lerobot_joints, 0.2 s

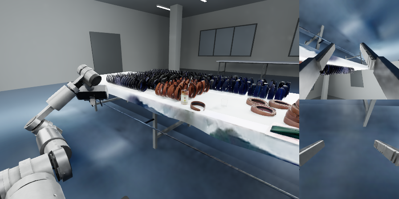R joints 112 -78 -86 -78 15 52 -9, 656 -397 -271, 75 -1 -66, 1 -100 3, 92. L joints -90 -7 56 -97 -51 101 136, 437 873 133, 34 55 -76, -82 57 4, 47. Torso joints 311. Base. Head 47 19. Camera 111 35 437, 64 70 -31, 73 -68 -2
{"right_j1.pos": 112.2, "right_j2.pos": -77.5, "right_j3.pos": -86.1, "right_j4.pos": -77.6, "right_j5.pos": 15.4, "right_j6.pos": 52.3, "right_j7.pos": -9.0, "right_grip.pos": 100, "left_j1.pos": -90.5, "left_j2.pos": -6.8, "left_j3.pos": 55.7, "left_j4.pos": -97.1, "left_j5.pos": -51.2, "left_j6.pos": 101.0, "left_j7.pos": 135.9, "left_grip.pos": 51, "t1.pos": 311.1, "forward.pos": 0.0, "left.pos": 0.0, "turn_left.pos": 0.0, "pan.pos": 46.7, "tilt.pos": 19.1}

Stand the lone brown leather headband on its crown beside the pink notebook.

{"right_j1.pos": 112.2, "right_j2.pos": -77.5, "right_j3.pos": -86.1, "right_j4.pos": -77.6, "right_j5.pos": 15.4, "right_j6.pos": 52.3, "right_j7.pos": -9.0, "right_grip.pos": 100, "left_j1.pos": -90.5, "left_j2.pos": -6.8, "left_j3.pos": 55.8, "left_j4.pos": -97.1, "left_j5.pos": -51.2, "left_j6.pos": 101.0, "left_j7.pos": 135.9, "left_grip.pos": 50, "t1.pos": 311.1, "forward.pos": 9.1, "left.pos": -0.2, "turn_left.pos": -1.0, "pan.pos": 46.6, "tilt.pos": 19.1}
